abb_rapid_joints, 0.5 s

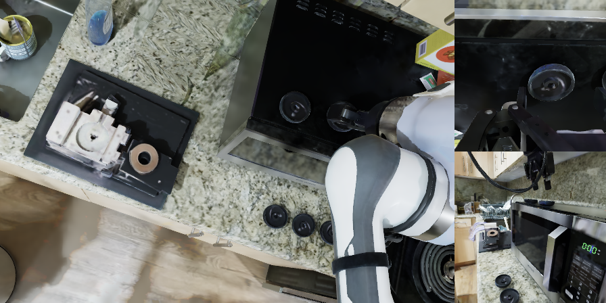R joints -15 6 -2 -94 1 120 -1, 653 -201 355, 32 -10 -94, 28 96 0, 73. Camera 452 208 1006, 21 -25 -95, -5 -97 24
MoveAbsJ [-15.5,5.7,-2.2,-94.1,1.3,120.1,-0.8], vmax, fine, tool0;
g_MoveTo 73.0;

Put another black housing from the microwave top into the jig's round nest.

MoveAbsJ [-15.1,8.2,-2.7,-91.4,1.0,119.9,0.1], vmax, fine, tool0;
g_MoveTo 72.8;
